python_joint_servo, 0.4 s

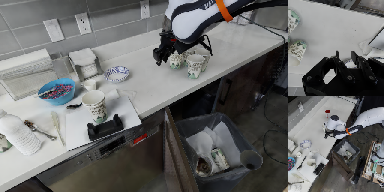R joints 16 13 -5 -112 -2 147 3, 681 130 166, 35 3 -93, -15 99 -3, 39. Camera 160 519 517, 67 -36 -65, -52 -85 -7
arm.servo_j([0.272, 0.226, -0.080, -1.954, -0.038, 2.557, 0.059])
arm.gripper.move(0.039)

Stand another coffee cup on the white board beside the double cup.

arm.servo_j([0.144, 0.163, -0.157, -2.037, 0.049, 2.595, -0.031])
arm.gripper.move(0.040)
